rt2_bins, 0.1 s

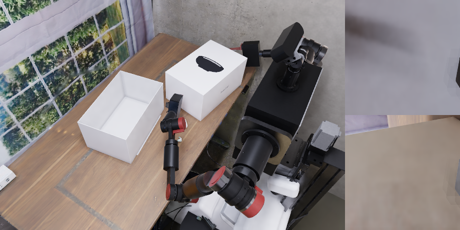R 375 -587 138, 94 15 -32, -33 7 -94, 63. L 455 -108 122, 25 -87 -42, 8 -42 91, 62. Camera -28 759 1190, 34 -55 -76, -85 -52 0

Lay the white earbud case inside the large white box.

0 128 128 128 128 128 128 29 127 130 128 138 122 121 31
